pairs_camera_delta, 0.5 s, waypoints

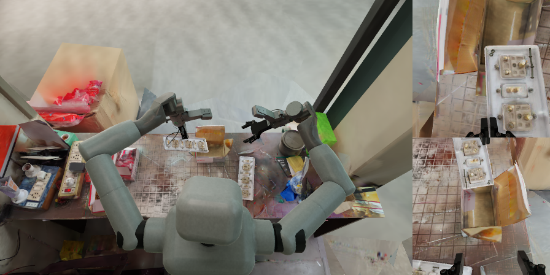R 184 -17 1163, -75 35 56, -3 -86 50, 70. L -96 -5 1188, 14 47 87, 21 85 -49, 2. Camera 1182, 0 -51 -86

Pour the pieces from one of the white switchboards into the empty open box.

R: position x=+0 y=+0 z=+0 | L: position x=+9 y=-5 z=+1 rotation rx=+8.2 ry=+1.4 rz=+6.9 grip=-2
